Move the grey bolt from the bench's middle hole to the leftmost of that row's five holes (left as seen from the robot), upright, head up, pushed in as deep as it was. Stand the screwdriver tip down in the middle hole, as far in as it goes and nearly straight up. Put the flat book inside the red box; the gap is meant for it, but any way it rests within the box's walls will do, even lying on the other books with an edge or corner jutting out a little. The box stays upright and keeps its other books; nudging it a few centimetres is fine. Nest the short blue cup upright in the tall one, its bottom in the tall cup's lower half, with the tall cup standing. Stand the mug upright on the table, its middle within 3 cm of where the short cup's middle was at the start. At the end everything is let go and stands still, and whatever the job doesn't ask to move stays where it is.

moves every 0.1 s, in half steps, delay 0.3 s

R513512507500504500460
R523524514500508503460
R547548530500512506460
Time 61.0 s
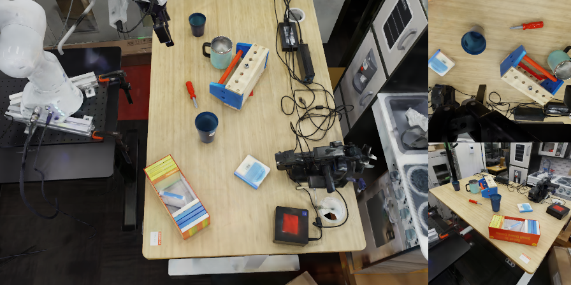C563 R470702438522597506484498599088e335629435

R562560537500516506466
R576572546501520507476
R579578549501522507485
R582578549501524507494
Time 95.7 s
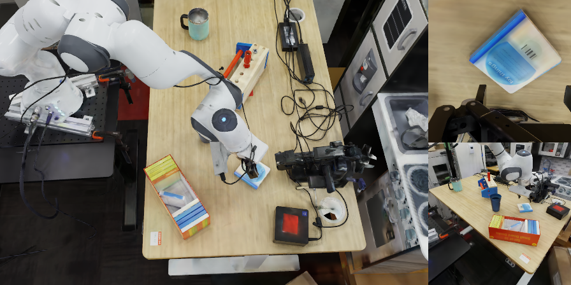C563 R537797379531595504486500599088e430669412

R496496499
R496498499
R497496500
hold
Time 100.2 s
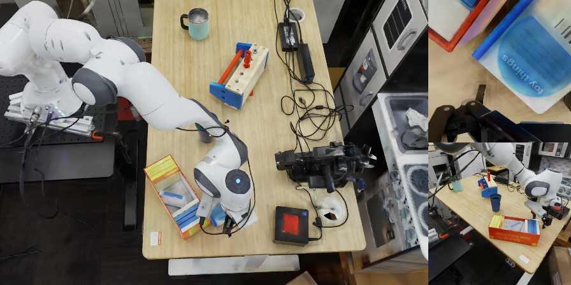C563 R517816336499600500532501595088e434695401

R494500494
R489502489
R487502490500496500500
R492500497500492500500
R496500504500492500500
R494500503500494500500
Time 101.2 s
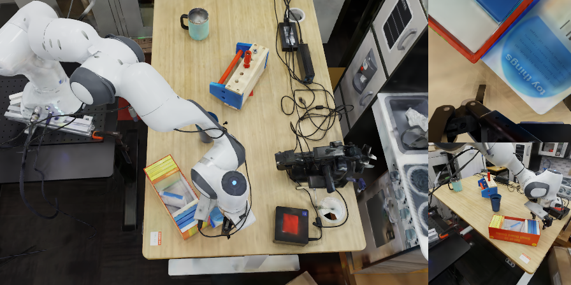C563 R515816335500600500527500596088e433694400

R476462484
R473444484
R458430477
R446428471
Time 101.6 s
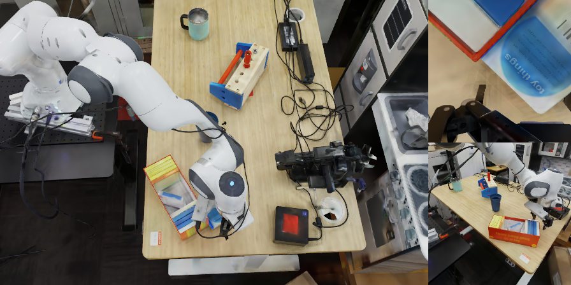C563 R514815334500600500527500596088e432692400

R435446463
R430462460
R435480463
R438490463
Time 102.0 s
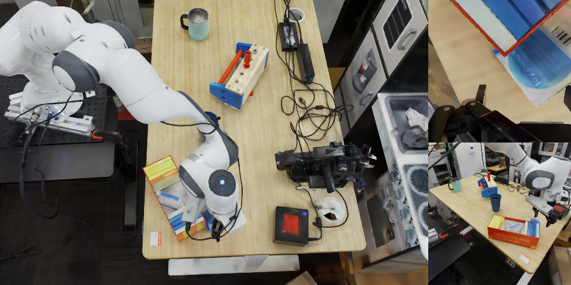C563 R506800329500600500527500596088e428678400

R453500473
R465504479
R482486490
R490464493
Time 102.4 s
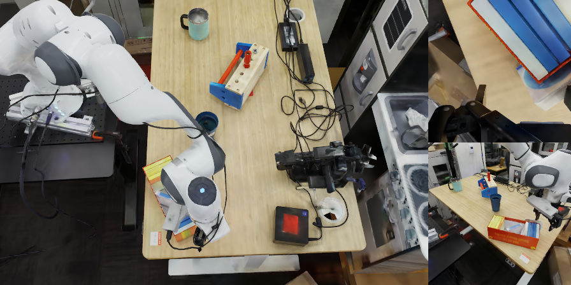C563 R494794322500600501527499596088e423670398

R500452503500518500460
R503454511501536501460
R508478517499552501462
R511492520499564501472
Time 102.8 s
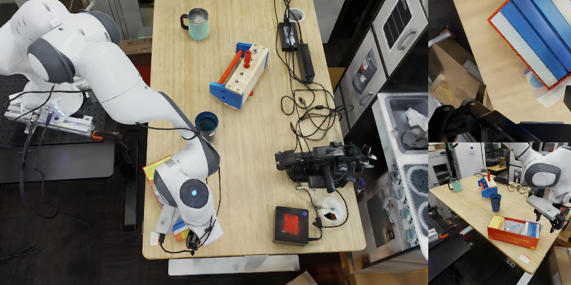C563 R491791319500600500527500596088e421668398

R510496518499566501481
R511492517499564501491
R508492514499552501500
R507494513501542501500
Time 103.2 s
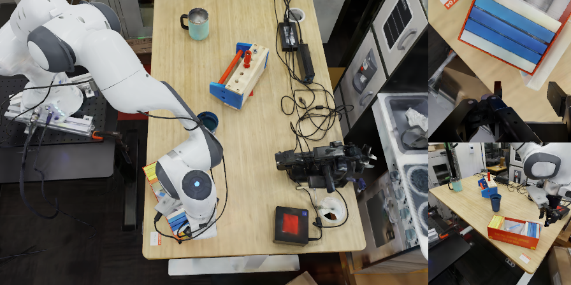C563 R493785322500600500560500580057e422664402

R503498506501528501500
R501498501499516501500
R503500500499506501500
hold
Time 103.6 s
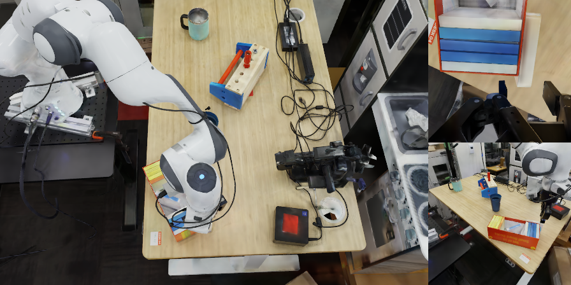C563 R495783326500600500588500548047e424664406

R499502496
R499502496
hold
hold
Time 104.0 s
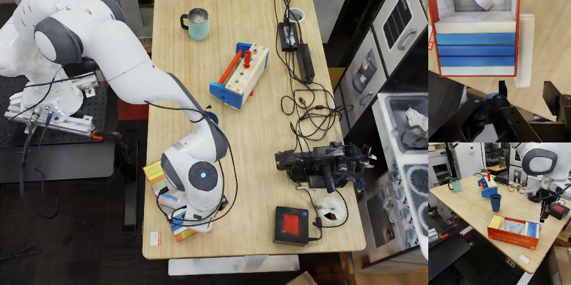C563 R495783326500600500590500544047e424664407

hold
hold
hold
R507516496
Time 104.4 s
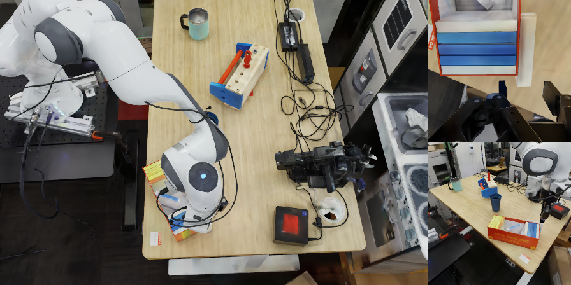C563 R495783326499600500590501544047e425664407

R516532490500498500500
R517542489
R513540490501498499500
R506528497
R503522500
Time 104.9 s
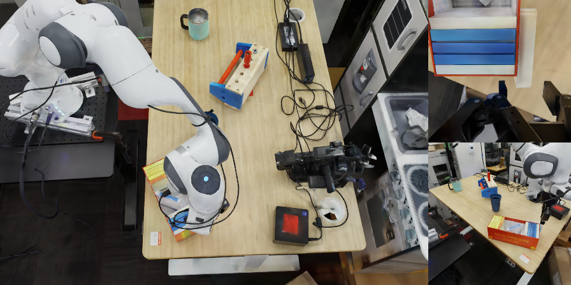C563 R496787325499600500589501545047e426667406

R503512500499498499460
R501506499499498499460
R501500499500500500460
R500500500500500500465
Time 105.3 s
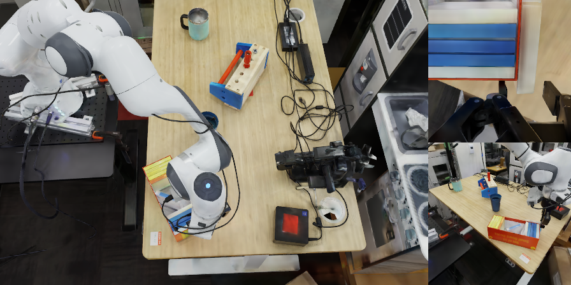C563 R497793325499600500589501546046e427672404

R500500500500500500474
R500500500500500500480
R500500500500500500480
R500476500500500500480
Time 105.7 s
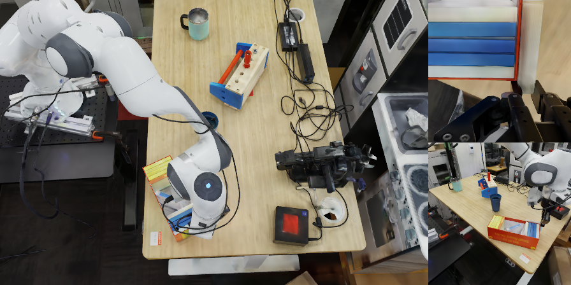C563 R498793324499600500589500546020e428672404

R501450501
R501416504
R500400506
R500396506
R500394506
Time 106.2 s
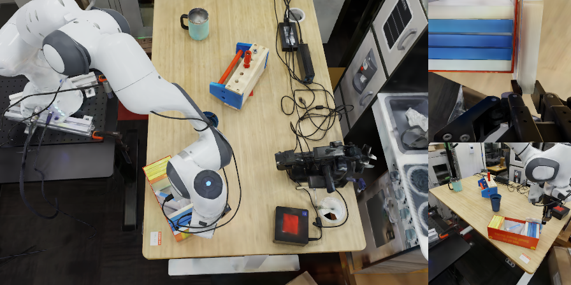C563 R498787324500600500589500546020e426669404

R467416535499474501490
R436438566499450501490
R412472590500440500490
R413486586501436499490
